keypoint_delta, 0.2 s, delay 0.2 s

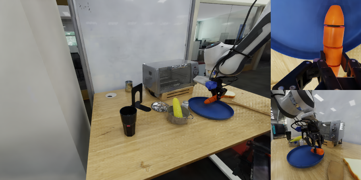R 521 357 633, 34 94 5, -16 0 99, 32. Camera 413, -1 41 91, 100 4 0

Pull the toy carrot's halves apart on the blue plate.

R501498497494501531504501469
